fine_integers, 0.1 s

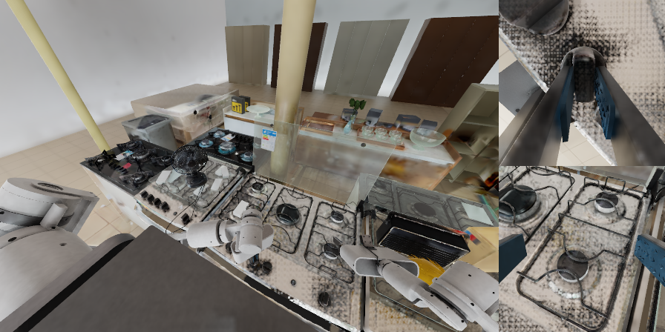R 515 -144 168, 70 32 -64, 41 -91 0, 94. L 345 168 38, 8 1 -100, 84 -54 7, 16. Base. Head 28 38. Camera 49 25 770, 70 38 -60, 48 -88 0
51547,-14391,16769,-26353,-5608,-12294,9400,34542,16758,3828,27282,14845,1169,1557,0,0,0,4881,6612

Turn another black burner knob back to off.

51553,-14407,16756,-26348,-5605,-12293,9400,34474,16802,3813,29929,8825,1226,1299,-5,0,5,4861,6595
